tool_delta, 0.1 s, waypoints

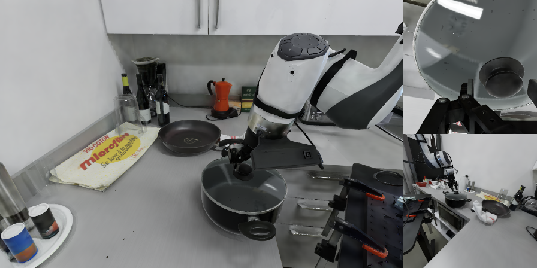R 133 327 443, -6 93 36, -99 -1 -13, 66. Camera 492, 0 45 89, 100 -1 0

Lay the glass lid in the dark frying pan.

R494504515501499500497
